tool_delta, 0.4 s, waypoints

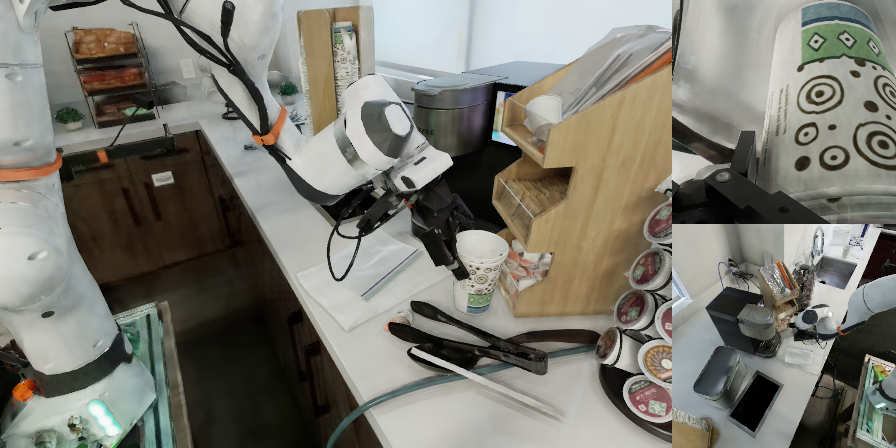R 195 399 533, 50 82 -28, 49 0 87, 88. Camera 479, -4 49 87, 100 8 0

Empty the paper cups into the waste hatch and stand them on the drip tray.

R502497499500500500499
